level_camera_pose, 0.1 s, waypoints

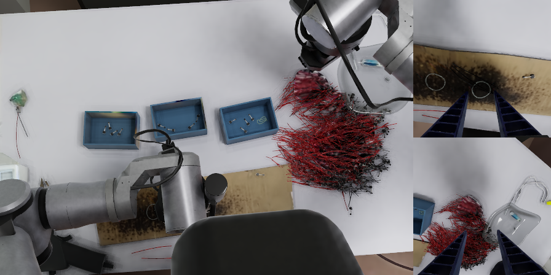R 238 989 348, 7 99 11, 81 -12 57, 50. L -36 1106 60, -1 100 0, 95 0 31, 43. Camera 1128, 0 98 19, 100 0 0
R559747337507599511581488557050 L491776265499600500595500531043

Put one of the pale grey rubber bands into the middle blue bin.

R560747337507599511581488557050 L491777265500600500595500530044
